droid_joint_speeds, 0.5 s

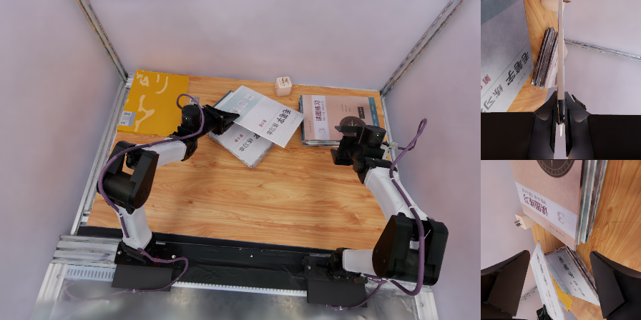R joints -5 86 52 -8 -1 86, 416 -304 140, 74 -5 -67, -67 -2 -74, 80. L joints -18 112 60 35 20 -88, 473 60 149, 74 -60 -29, 28 -12 95, 4. Camera -42 17 921, 41 1 -91, 7 -100 2

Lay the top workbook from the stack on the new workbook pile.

[-0.16, 0.44, 0.47, -0.36, -0.10, -0.17, 0.04, 0.28, 0.11, 0.09, -0.06, 0.37, 0.12, 1.00]
